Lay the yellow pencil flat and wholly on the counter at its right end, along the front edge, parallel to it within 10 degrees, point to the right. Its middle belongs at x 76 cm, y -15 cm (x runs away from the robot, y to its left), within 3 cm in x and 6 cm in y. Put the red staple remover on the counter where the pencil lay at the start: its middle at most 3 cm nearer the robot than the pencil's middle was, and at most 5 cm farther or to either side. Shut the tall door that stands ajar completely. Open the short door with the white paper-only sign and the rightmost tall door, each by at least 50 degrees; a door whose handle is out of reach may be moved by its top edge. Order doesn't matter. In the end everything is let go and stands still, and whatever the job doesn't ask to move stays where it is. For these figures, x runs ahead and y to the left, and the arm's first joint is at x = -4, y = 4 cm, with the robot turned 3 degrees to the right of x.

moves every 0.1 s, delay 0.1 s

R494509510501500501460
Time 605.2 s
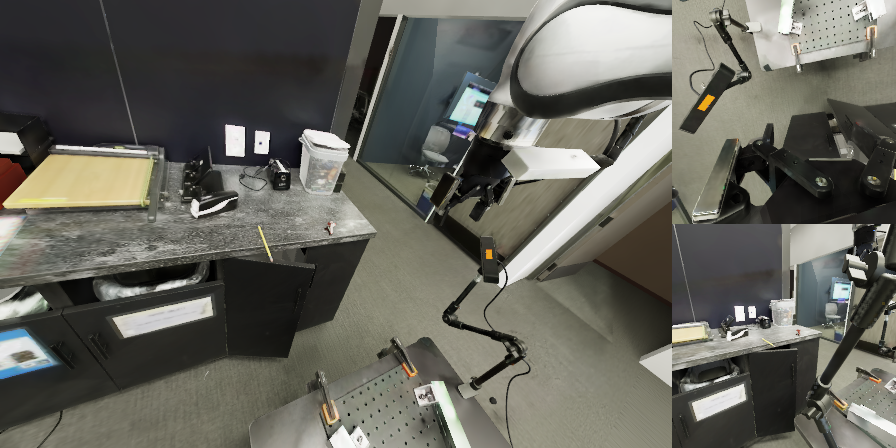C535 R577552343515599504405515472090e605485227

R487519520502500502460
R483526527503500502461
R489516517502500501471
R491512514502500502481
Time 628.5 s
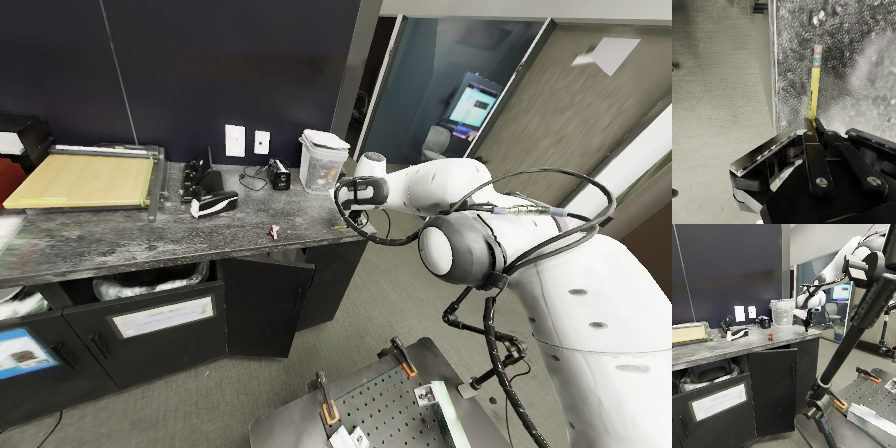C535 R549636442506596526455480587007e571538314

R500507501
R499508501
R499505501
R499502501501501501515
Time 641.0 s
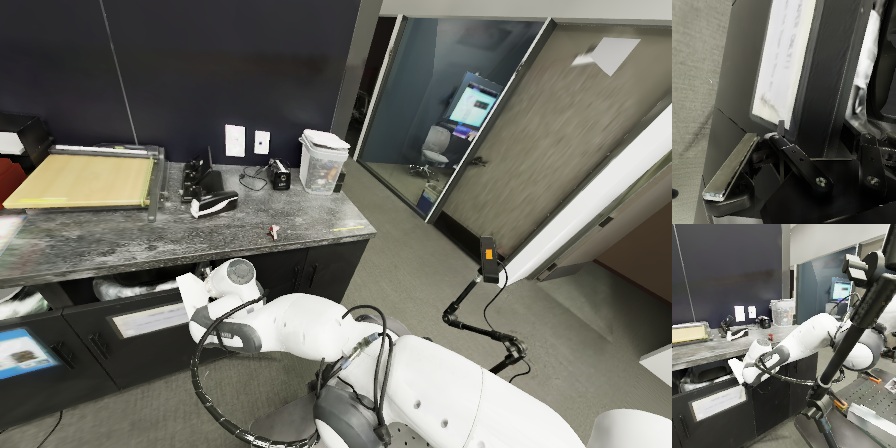C535 R428693377454582535445444561066e541600287

R501501502
R501501502
hold
hold
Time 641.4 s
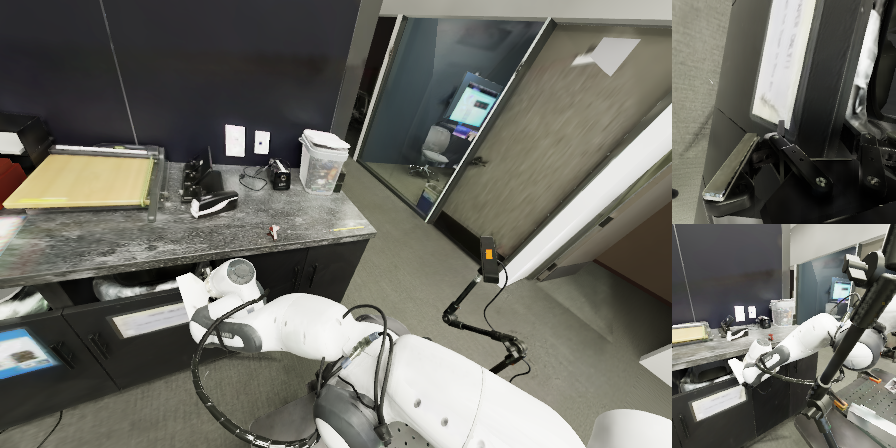C535 R428693377455582535445444561066e541600287

hold
hold
hold
R500501500
R498502498
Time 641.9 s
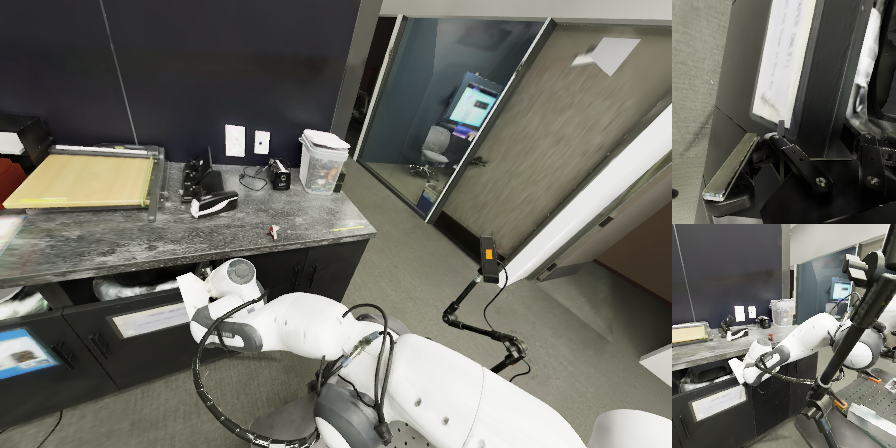C535 R428693377455582535445444561066e541600288

R497502496
R498503495
R499504495
R499504495
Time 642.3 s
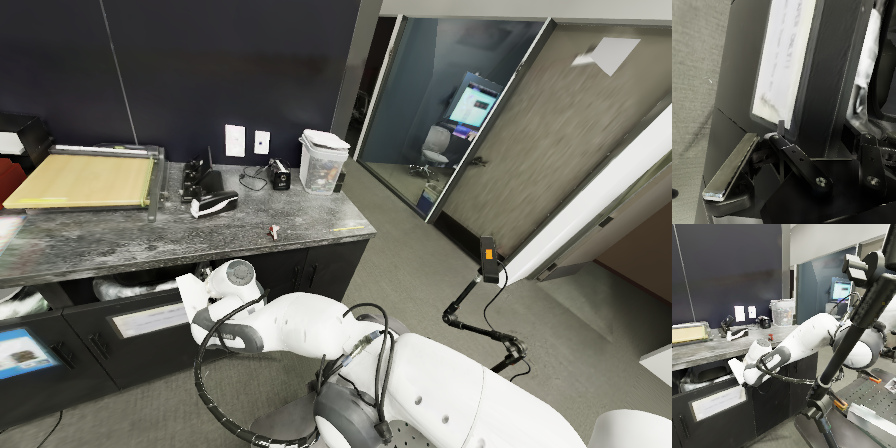C535 R428694377455582535445443561066e541600288

R499505494
R500505494
R501506494499499500500
R501506493
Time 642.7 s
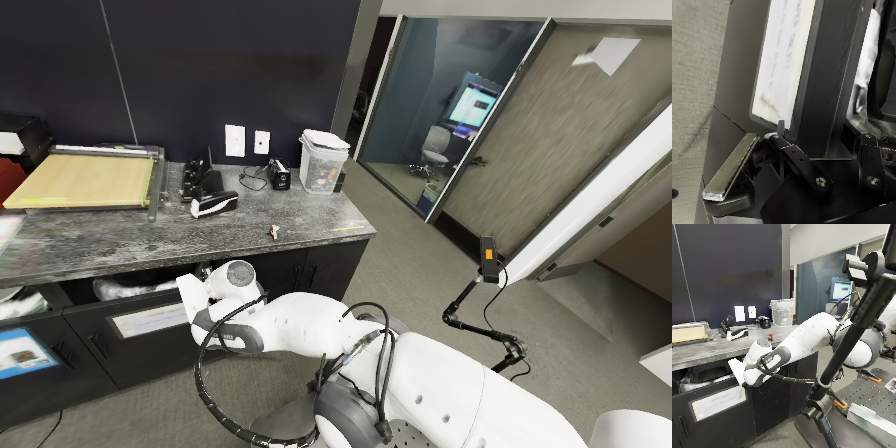C535 R428694377454581536446443561066e541599288

R502506494499498499500
R502506494499498499500
R503507494498498499500
R503507494499498499500
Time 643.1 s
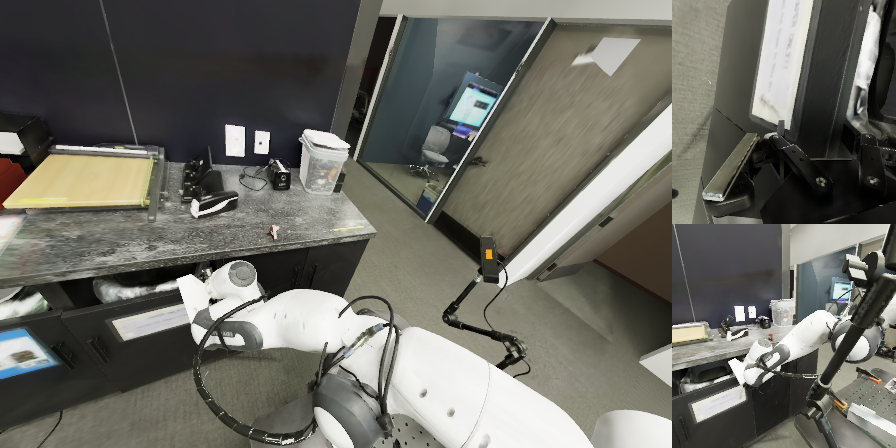C535 R428694377453581535445442560066e540597289

R504507495499497499500
R504507495
R504506495498498499500
R505506495499498498500
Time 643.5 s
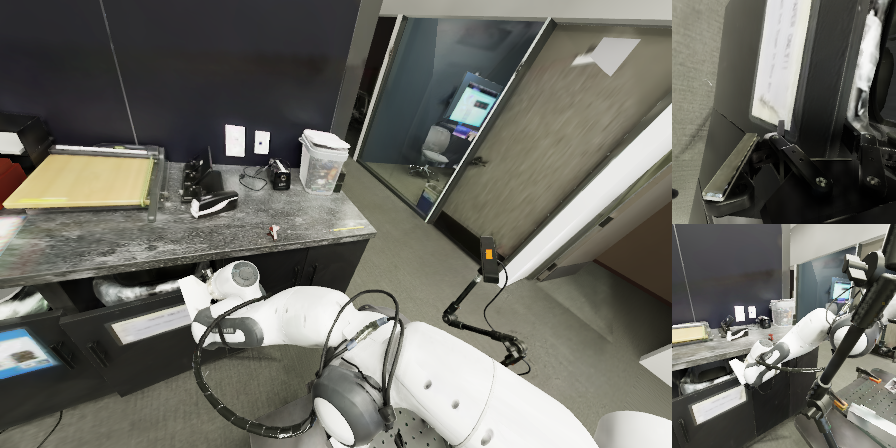C535 R429694376452581533444442559066e540594290

R505506496499498498500
R503506495499498499500
R503506495
R503505495499497499500
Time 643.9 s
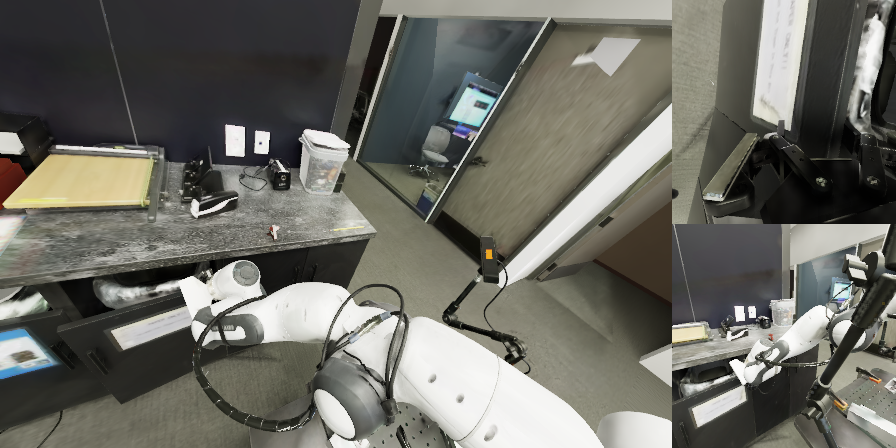C535 R429694375452581532442443558066e539592290

R503505496
R503504498
R502503500
R501502499
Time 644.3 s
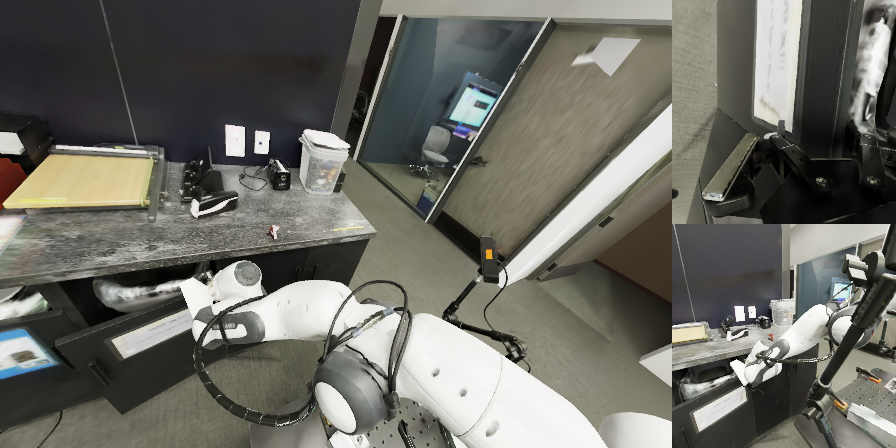C535 R430695374451582530440444557066e539591291

R500500500
hold
hold
hold
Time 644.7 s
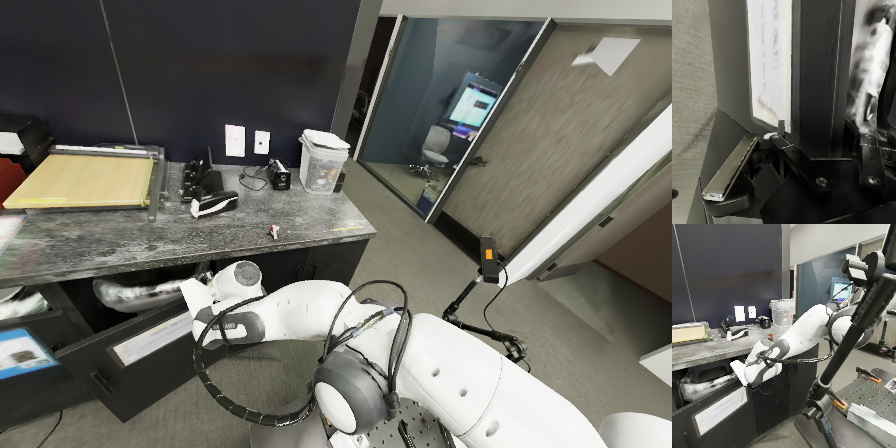C535 R430695374452582530440444557066e539591291

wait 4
R501500497
R501500492500499500500
R501499491500498501500
R501498493499497501500
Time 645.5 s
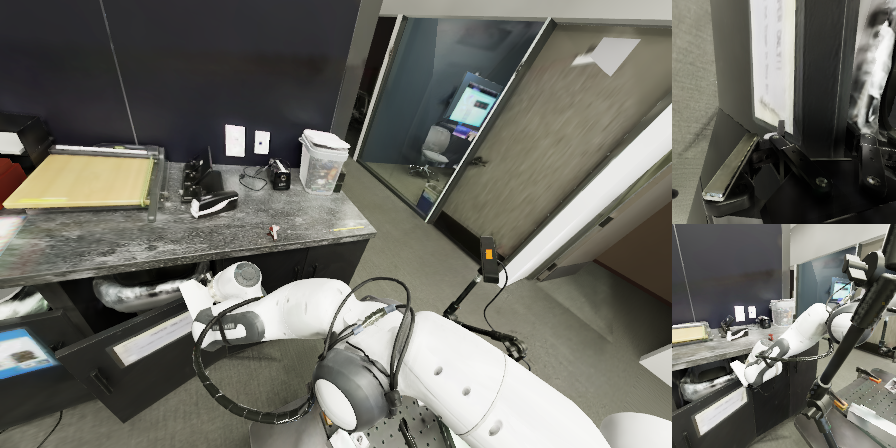C535 R430695372451582530439444556066e539589292

R503500496499496500500
R504500497499495500500
R502501495500495500500
R502501495500495500500
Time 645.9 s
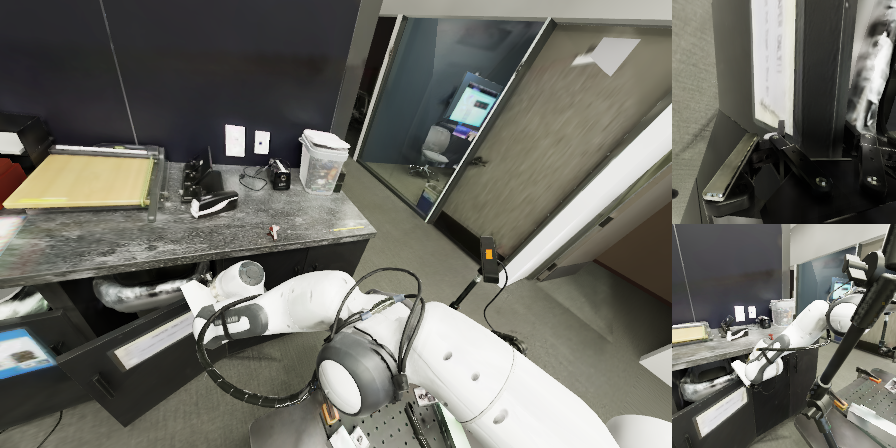C535 R430694371449582526436444553066e540585294

R501501494501495500500
R502501494501494500500
R503501494501494499500
R504501495502494499500
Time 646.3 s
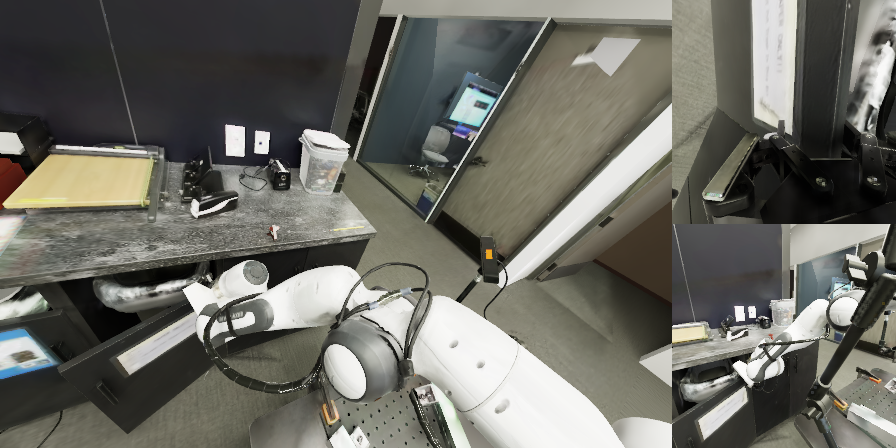C535 R431694370448582524432443547066e541584296

R505501494502494499500
R505501494503494499500
R507501493504493498500
R508501492504492498500
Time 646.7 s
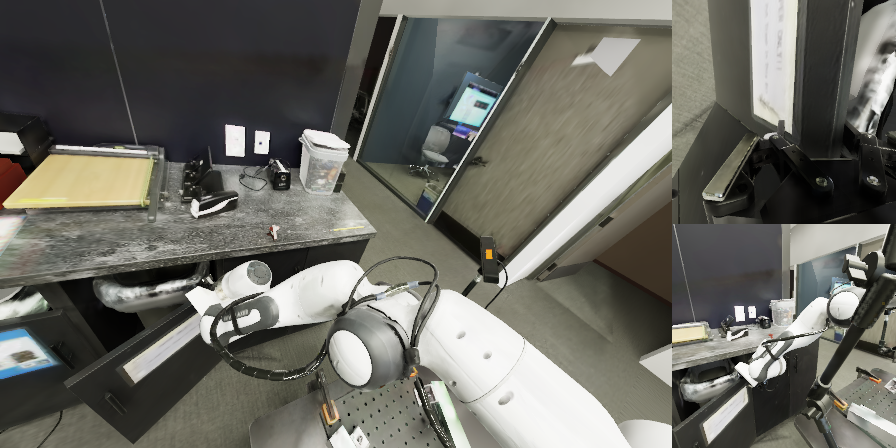C535 R433694369447582523427442537066e542581298

R510501492505492498500
R512501493505491497500
R512501492505491497500
R512501492505491497500
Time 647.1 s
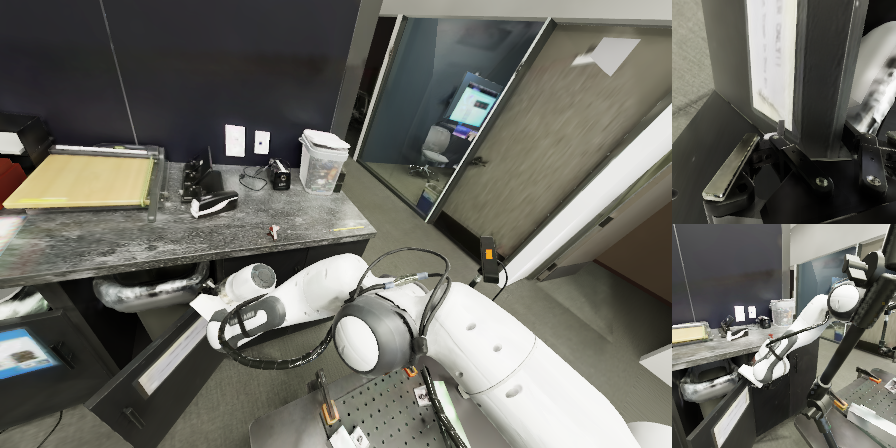C535 R436693367447582523421443523066e544577301

R512501493505491497500
R513501495505491497500
R512501496505492497500
R510501495504493498500
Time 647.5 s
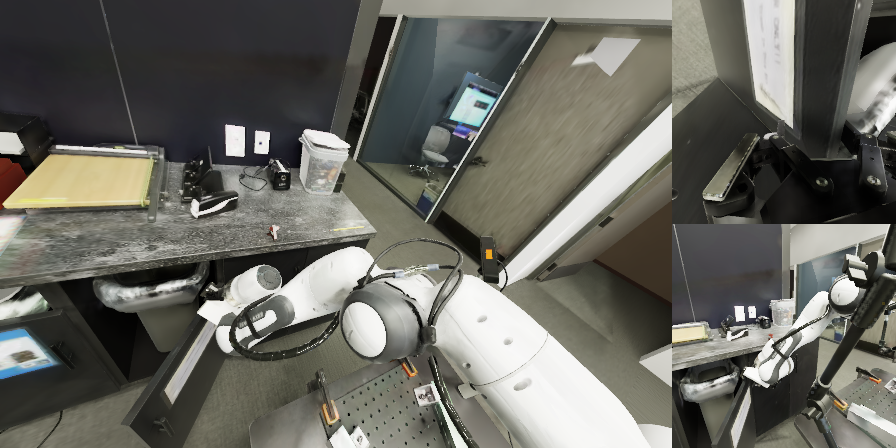C535 R441693366448582523417445508066e546573303

R506501494503495499500
R504500495502496499500
R502488497
R501474499
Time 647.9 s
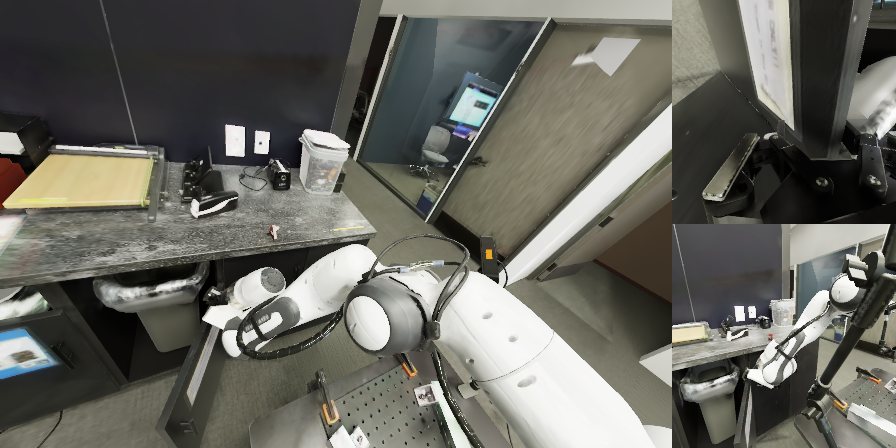C535 R443693365448582523416446499066e547570304

R507459496
R514453491
R519468490499501500474
R518486491499500500474
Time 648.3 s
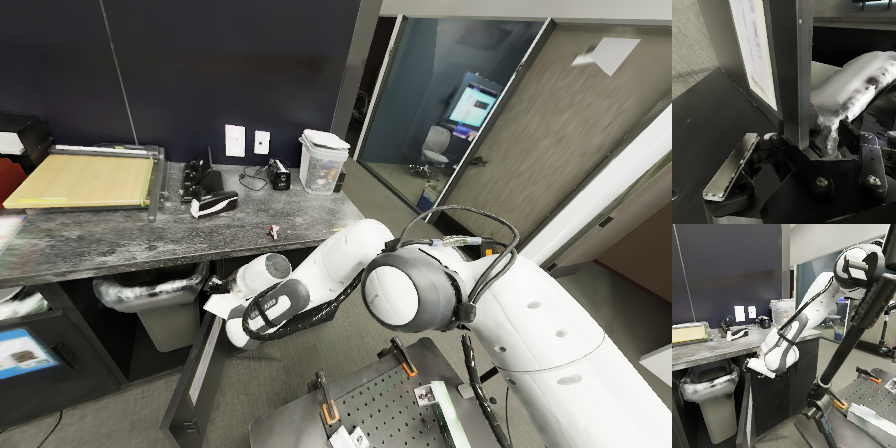C535 R446677364448582523416446499064e548555305

R513499492500500501478
R509497494501500501487
R508494495
R507494497
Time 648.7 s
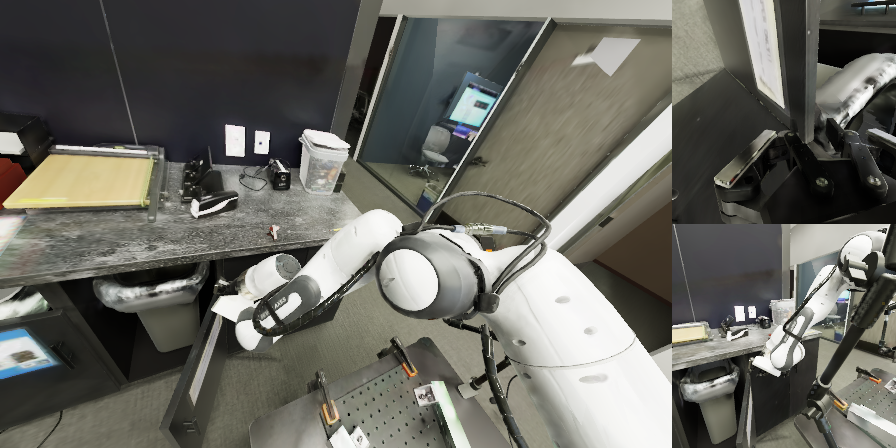C535 R451675361448582523416446499040e551549306

R507496498
R506497496
R505497494
R503497493
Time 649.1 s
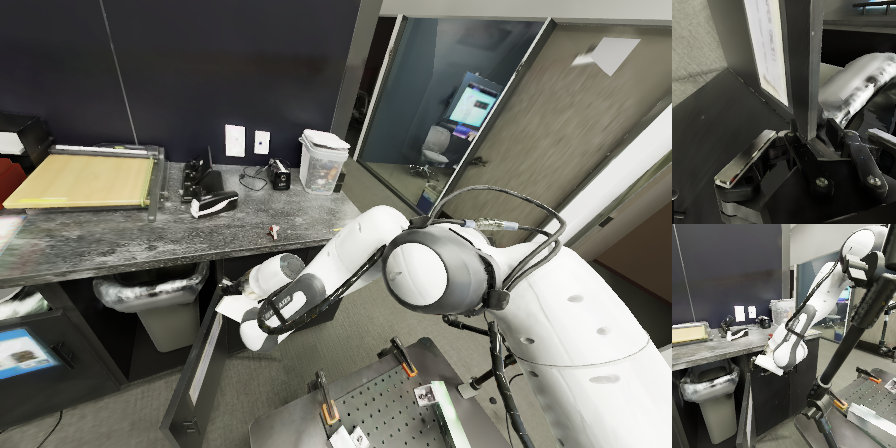C535 R454673360448582523416447500040e552546306

R501497496
R499498497
R498499496
R498500495
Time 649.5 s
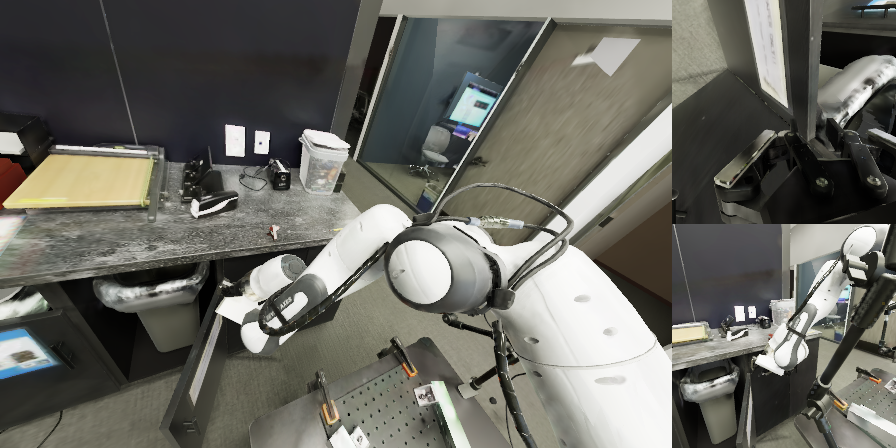C535 R454673359448582523416446499040e552545305

R500500500
R500500500
hold
R498500498
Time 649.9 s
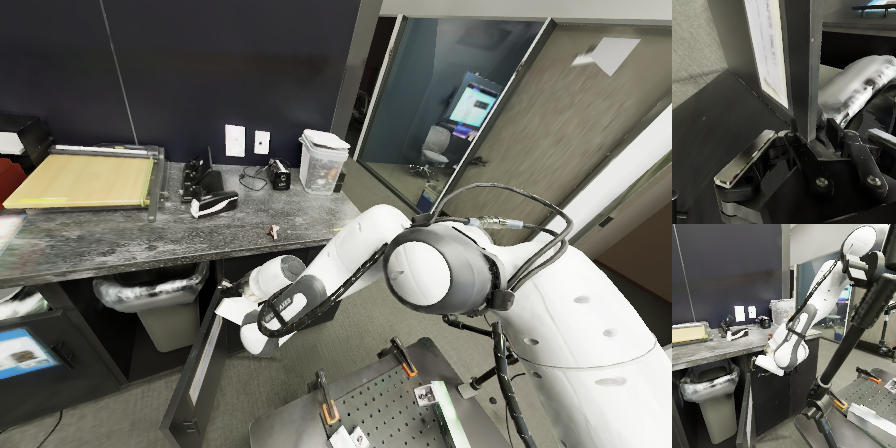C535 R454673359448582523416446500040e552545305

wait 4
R501500501e500500500
R505502504501499498500e500500500
R511505510502499496500e500499500
R517506516503498494500e500499499
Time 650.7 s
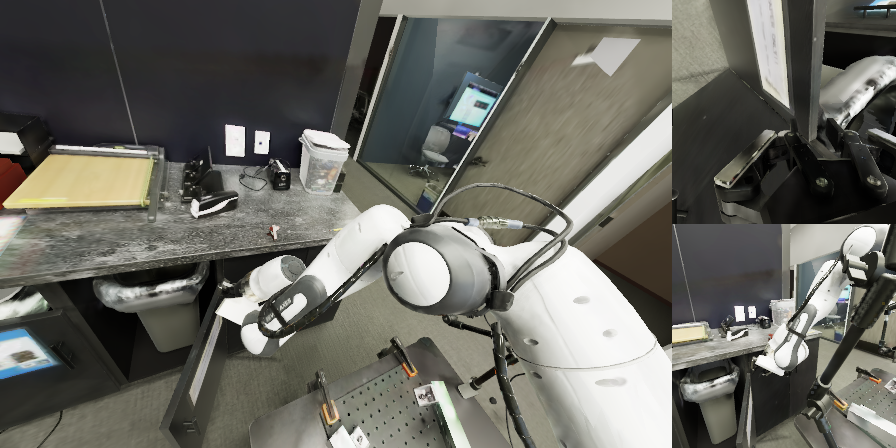C535 R456674360449583524415448498040e552545305

R522506520504498493500e500498499
R527508523504498492500e499497499
R531509525505497491500e498497498
R534508525504496490500e498497497
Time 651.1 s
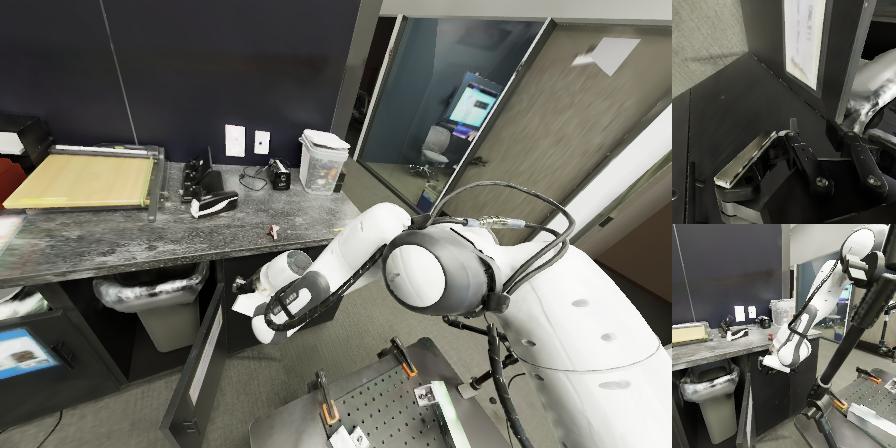C535 R466677369457586527410457493040e552544305

R537506527504496490500e498496497
R540504528504496490500e498495497
R541504527504496489500e498496497
R542503526503495489500e498496497
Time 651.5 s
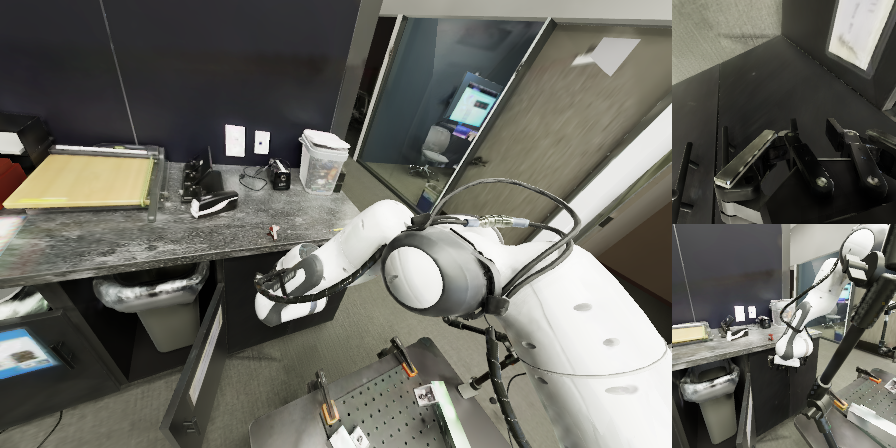C535 R482680381468590531405472485040e552543305

R543500525502494490500e499495498
R542497524501494492500e499495497
R538495521501494492500e498495496
R536494519501494493500e498495497
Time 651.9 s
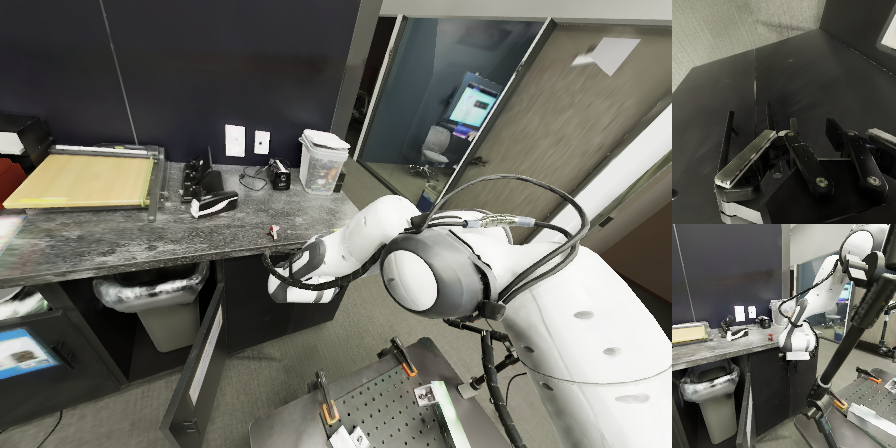C535 R501680392478592532404486476040e552541304

R536494517501494494500e500495498
R533492516501494495500e500495498
R528491514501494496500e499495497
R524491513501494497500e499496497
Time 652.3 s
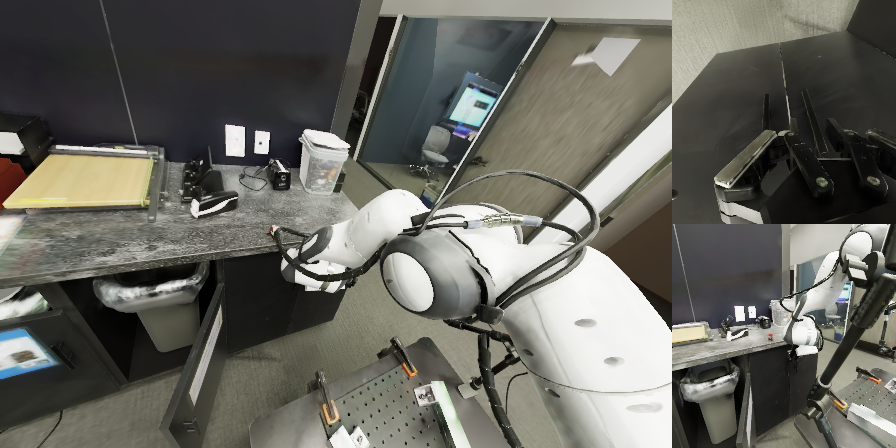C535 R516677400484593532406495467040e552540303

R521491511501494498500e499496498
R518490510501494498500e500496498
R515491508501495499500e499496498
R512492507501496499500e499497498
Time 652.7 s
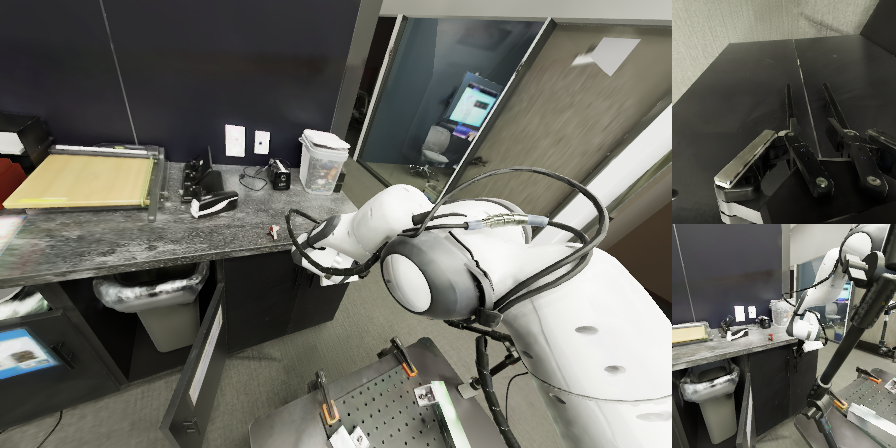C535 R524673405484593533409499459040e552538303

R509494505501497500500e499498498
R506495503500498500500e500498499
R503497501e500498499
Re500499500
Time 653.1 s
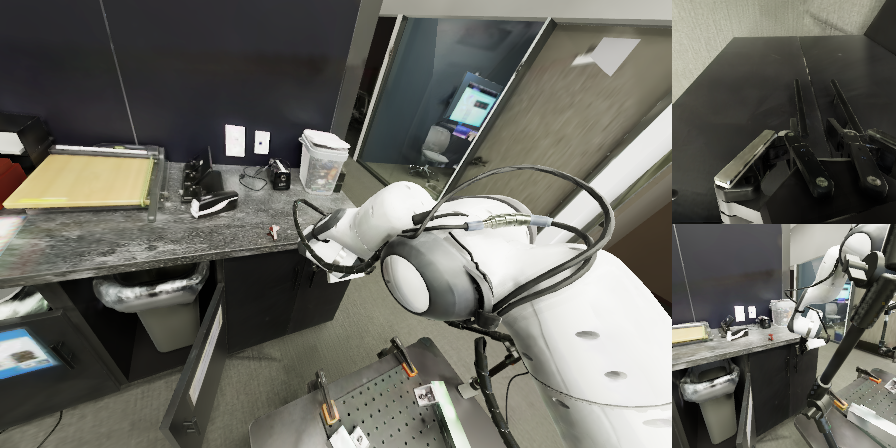C535 R528671407483593534410500456040e551538302

hold
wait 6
R496511509500499500500
R492522519
R490528524
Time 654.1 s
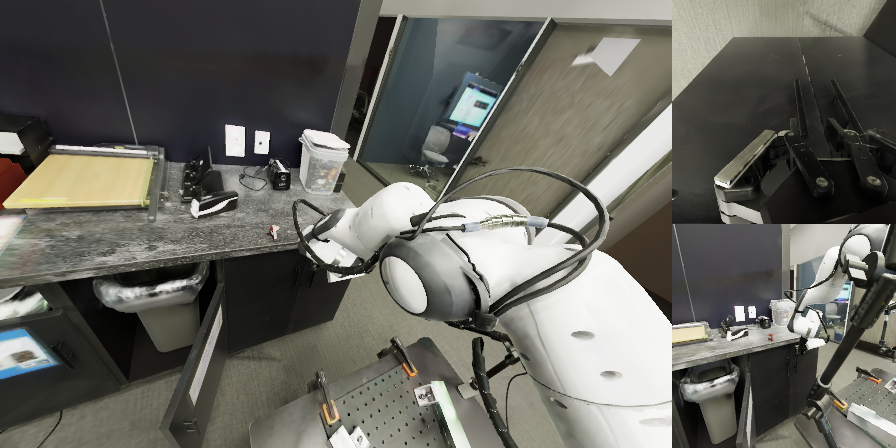C535 R527673409483593533411500455040e551540303

R492521521
R491510516
R494503510500500500460
R499503504500500500460
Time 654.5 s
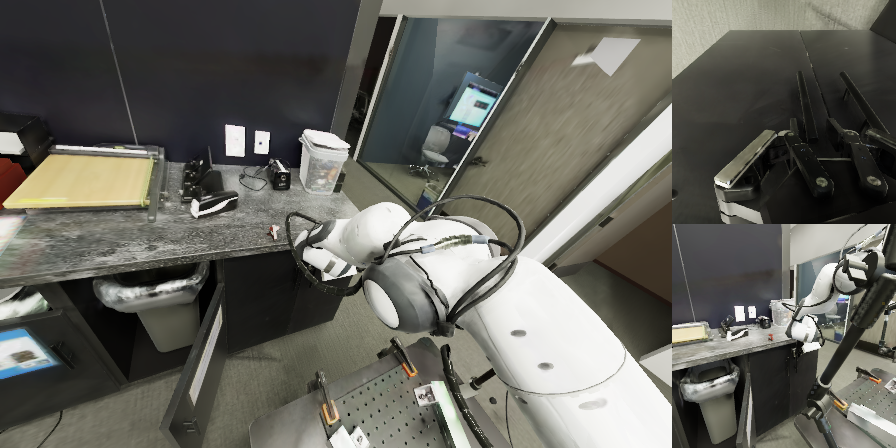C535 R524680416483593533411500455038e550551306

R500501500501500500463
R500500501501500500473
R500500500500500500483
R499500500500500500487
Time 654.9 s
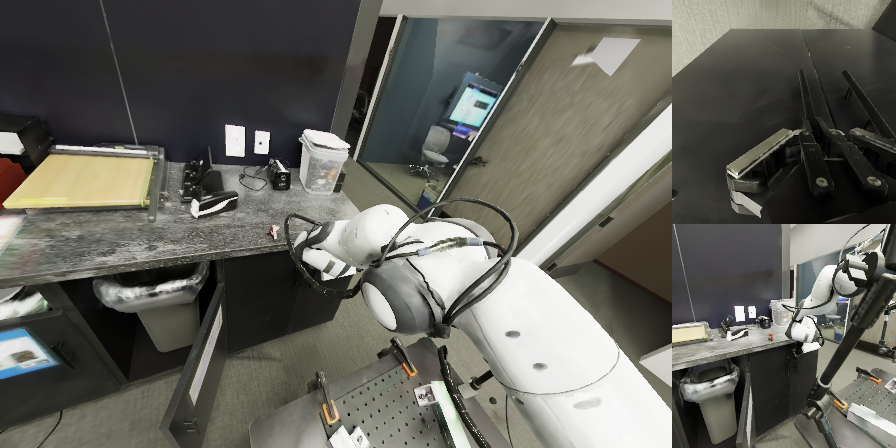C535 R524680417483593533411501454013e550552306

R499500500500500500487
R499500500500500500486
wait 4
R502500496500499500490
R505500492499498500490
R512500483498494500490
R517500476497493499490
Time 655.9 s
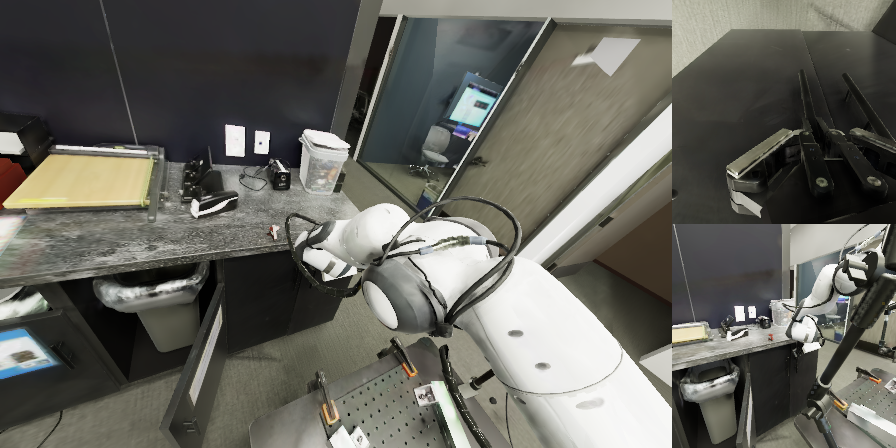C535 R525680415483593533412501452013e551551306

R523500472497492499490
R526500472497491498490
R522500477498493499490
R524500479497493499490
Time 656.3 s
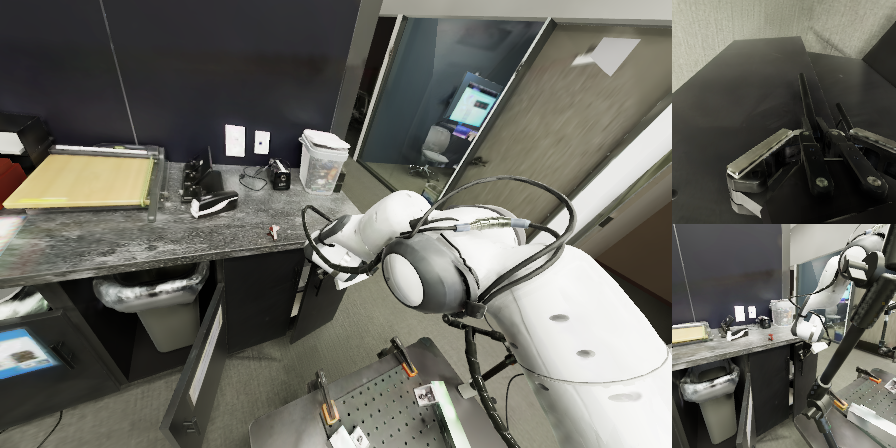C535 R533680405482595526419501441013e556542307

R526500479498492498490
R529500478497492498490
R532500480497492498490
R532499482498491498490
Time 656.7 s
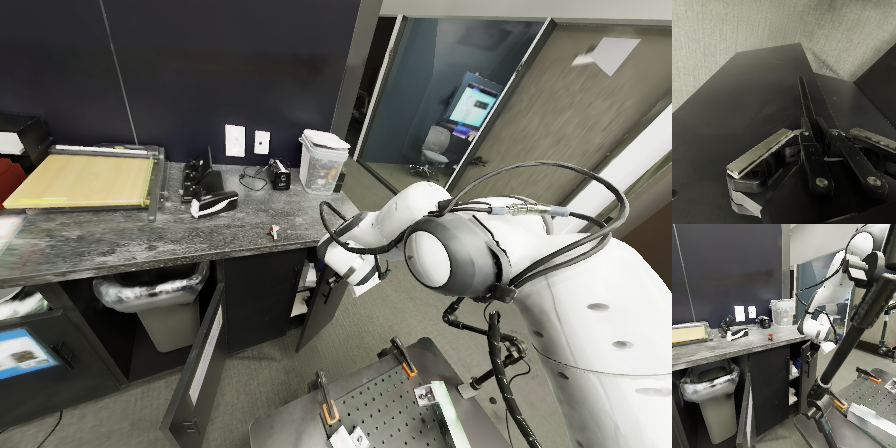C535 R544681397482596520427500432013e562535308

R531499484498491498490
R534499486498492498490
R534499488498491498490
R534499489498491498490
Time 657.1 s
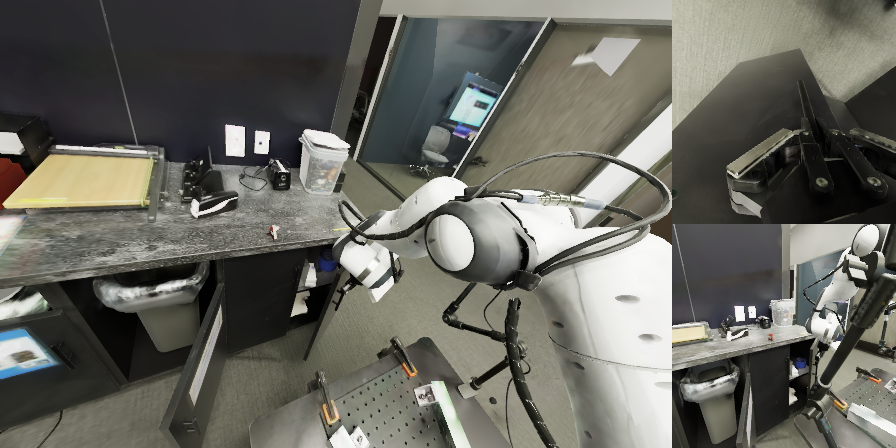C535 R556681391482597515437500422013e568531309

R535499492499492498490
R533499494500492499490
R530499496500493499490
R518499498500497500490
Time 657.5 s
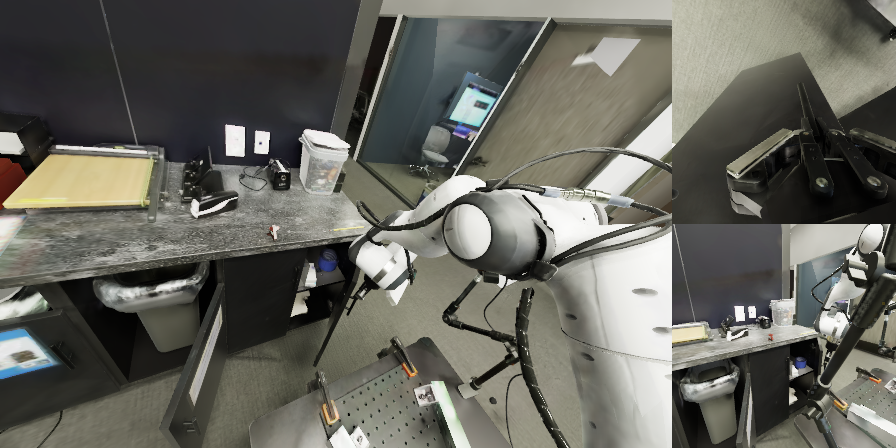C535 R570681387482598511447500415013e574528311

R513499500500497500490
R512499500501496500490
R516499500500496500490
R514499500500497500490
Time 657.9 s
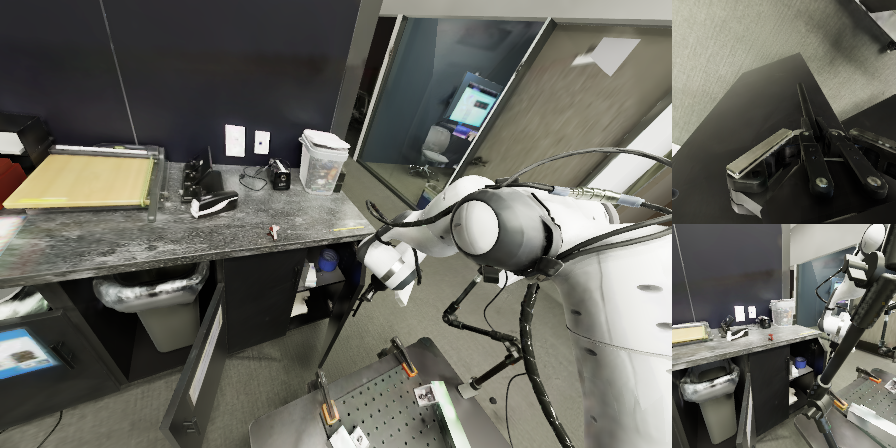C535 R575681387482598510452500412013e578527311

R511499501
R506499501
R507499501501499500490
R510499501501498500490
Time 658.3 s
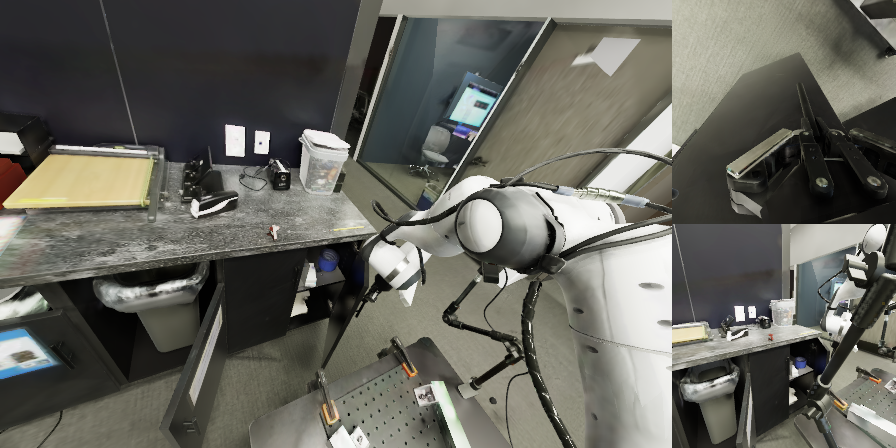C535 R578681387481598509454499411013e580527312

R511499501501497500490
R510499501
R506499501
R503499501
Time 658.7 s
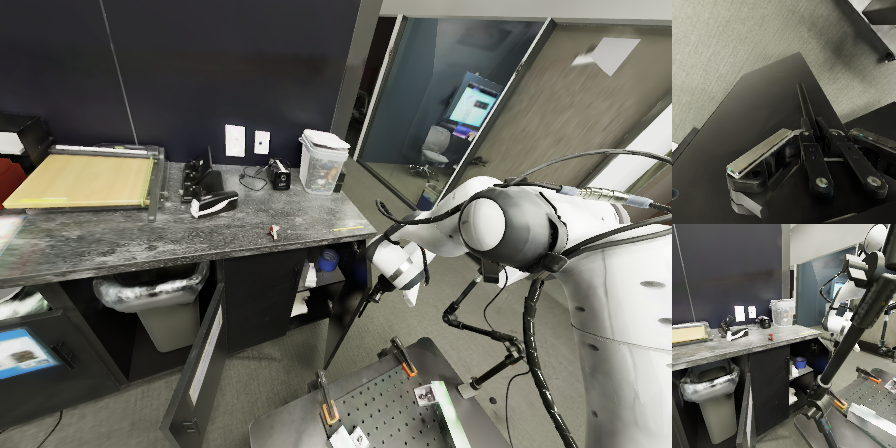C535 R581681387481598509457500410013e582527312

R502499501
R502499501
R502499501
R502499501
R502499501
R502499501
R502499501
hold
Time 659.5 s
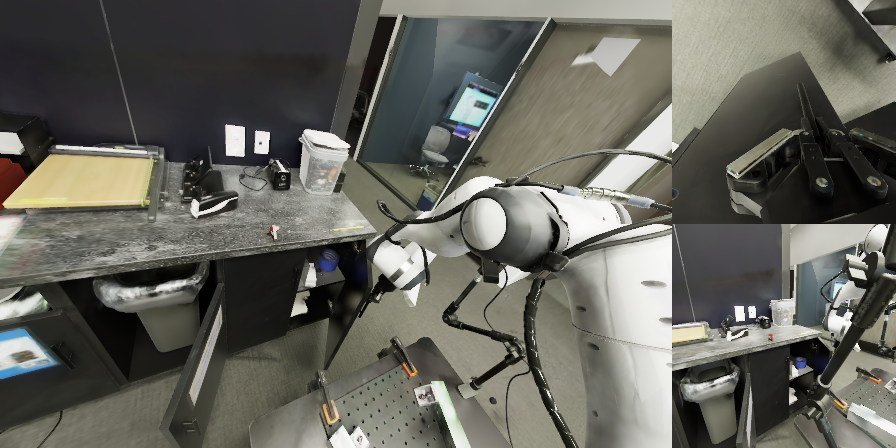C535 R582681387481598509457500410013e582527312

hold
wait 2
R500499501500500500517
R500499501500500500517
R499499501500500500517
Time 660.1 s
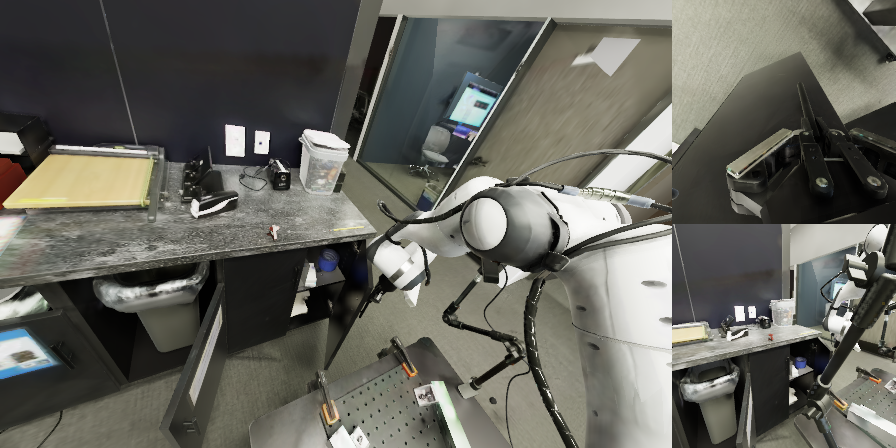C535 R582680387481598510456500410018e582527312

R498502497499499500508
R499504496
R500502499
hold
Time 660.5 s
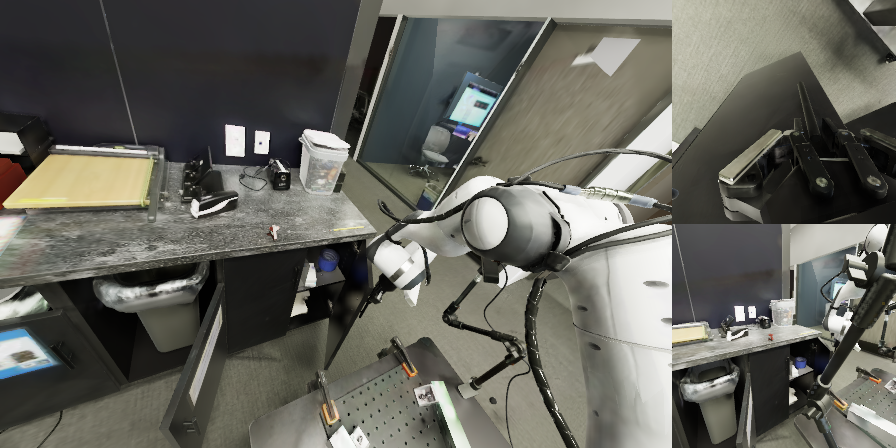C535 R582680387481598509457500410030e582527312

hold
hold
hold
hold
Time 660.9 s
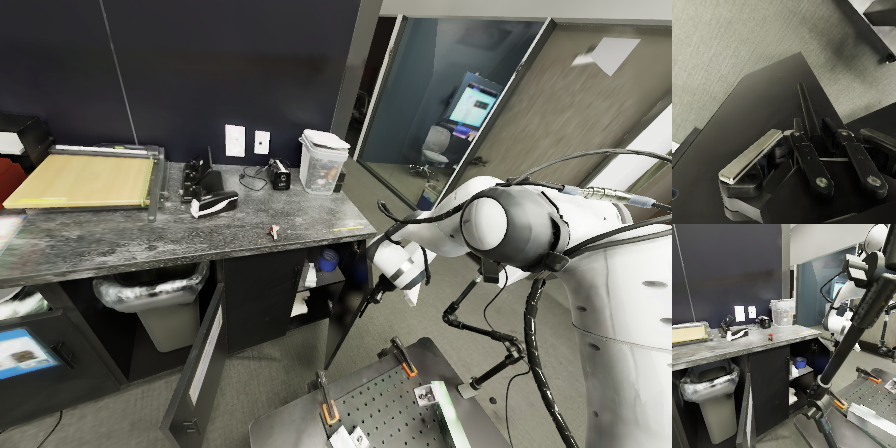C535 R582680387482598509457500410030e582526312

R507488497
R514475493
R515464485
R512463480
R504476480500501500540
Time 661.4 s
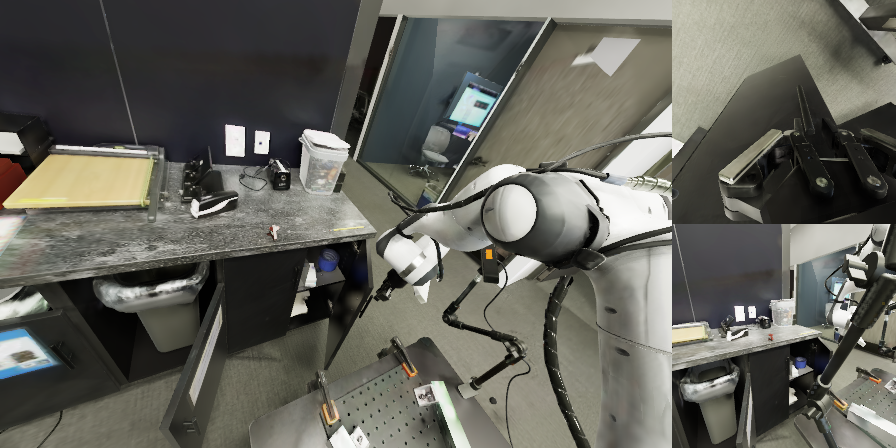C535 R587670384481598509457500410030e584519308

R498486483500501500540
R496495491500500499540
R499498497500500499540
R501499500500500500539
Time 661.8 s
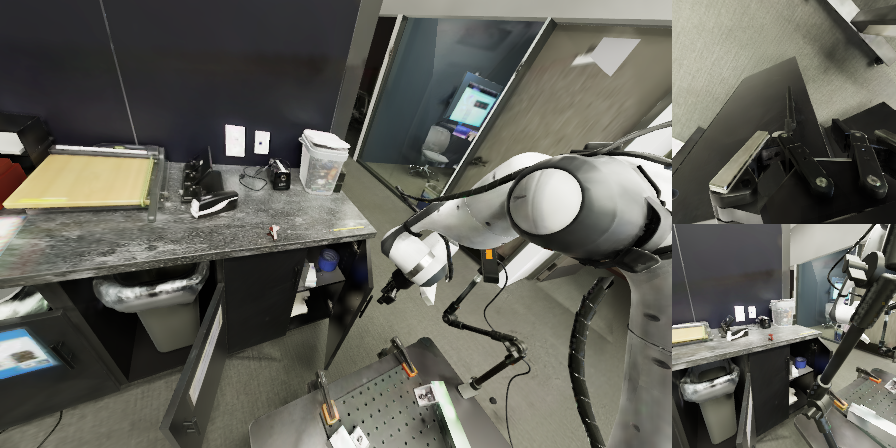C535 R587665379482598509456500410056e584512303

R501500499500500500530
R500500499500500500521
R500500500500500500512
R500500500
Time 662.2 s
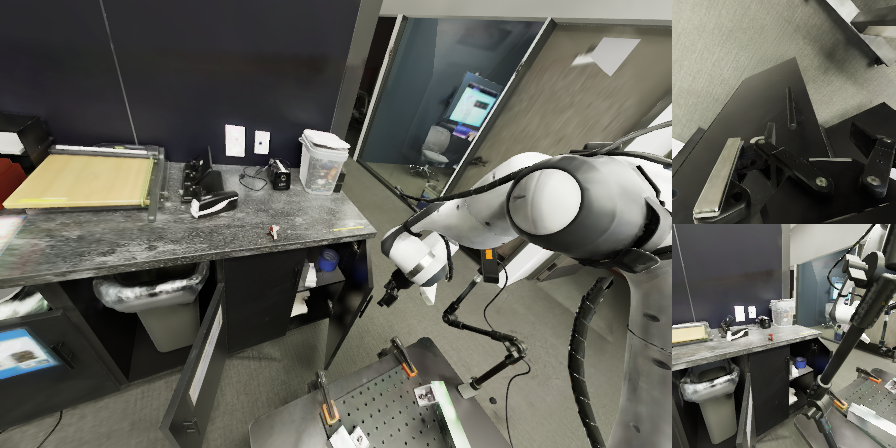C535 R587665379482598509456500410089e584512303

hold
hold
hold
hold
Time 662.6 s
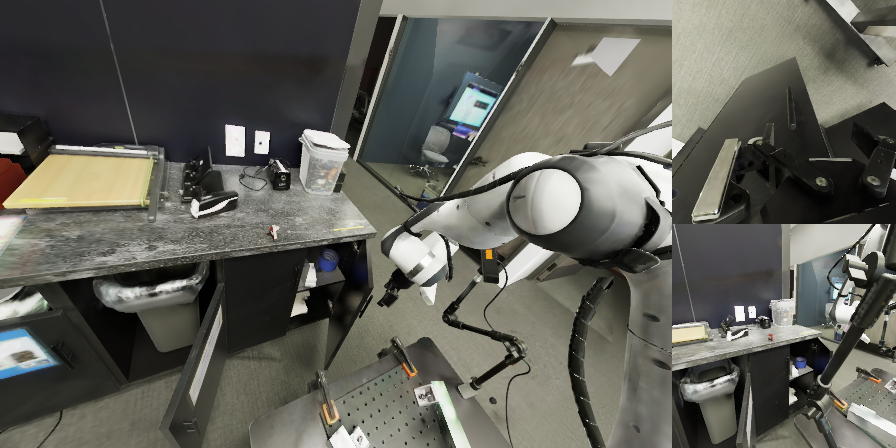C535 R587665379482598509456500410090e584512303

hold
hold
hold
hold
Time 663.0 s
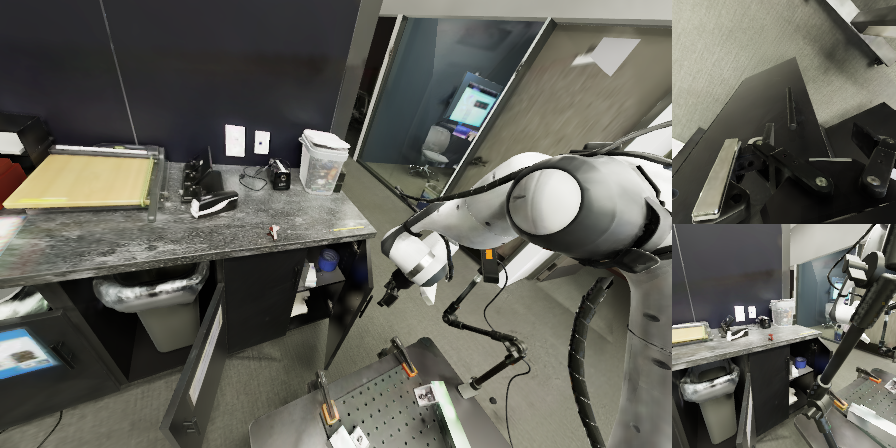C535 R587665379482598509456500410090e584512303

hold
hold
hold
hold
